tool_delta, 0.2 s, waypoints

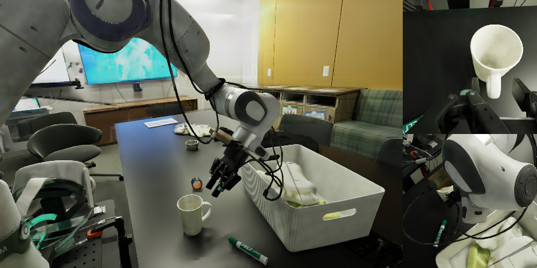R 15 368 554, -59 77 -22, -35 0 93, 45. Camera 508, -2 30 95, 100 6 0

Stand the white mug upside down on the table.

R494509495500498501501
